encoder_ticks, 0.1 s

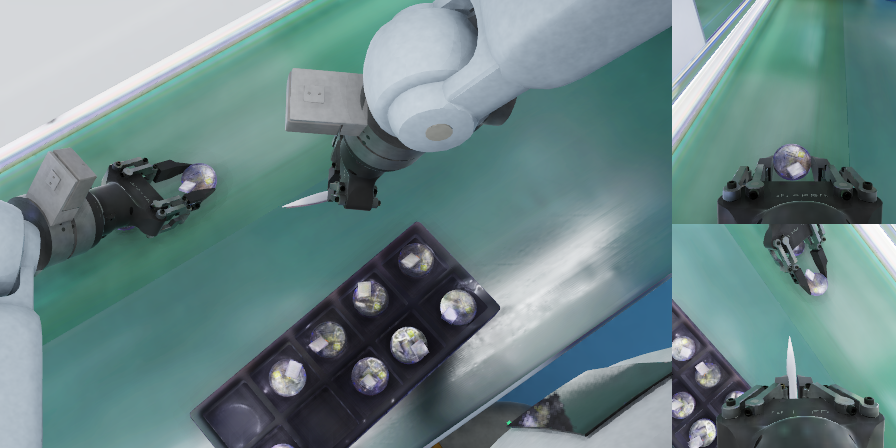R joints 70 77 -111 115 135 -28 15, 403 -5 156, 19 16 -97, 83 -56 7, 9. L joints 14 -47 27 -72 -25 13 58, 545 98 34, 13 -73 -67, -98 -18 0, 41. Camera 136 163 967, 28 -18 -94, -54 -84 0
2849,2925,788,3352,3581,1729,2220,9,2202,1512,2360,1232,1762,2199,2710,41

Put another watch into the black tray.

2849,2925,788,3352,3581,1729,2220,0,2205,1511,2344,1225,1771,2206,2719,27
